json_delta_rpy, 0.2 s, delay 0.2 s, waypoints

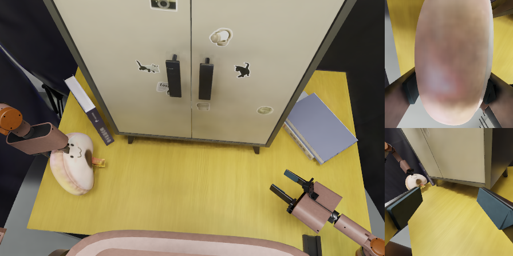R 335 -250 214, 61 77 -18, 69 -63 -35, 77. L 391 451 169, -3 -25 -97, 15 -96 24, 56. Camera 60 1 1103, 44 3 -90, 7 -100 0

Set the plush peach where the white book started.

{"right": {"position": {"x": -41.6, "y": 65.5, "z": 18.1}, "rotation": {"roll": -5.8, "pitch": -13.9, "yaw": 10.0}, "grip": 1.00}, "left": {"position": {"x": 65.6, "y": 80.7, "z": -25.3}, "rotation": {"roll": -1.6, "pitch": -2.0, "yaw": 7.4}, "grip": 0.20}}
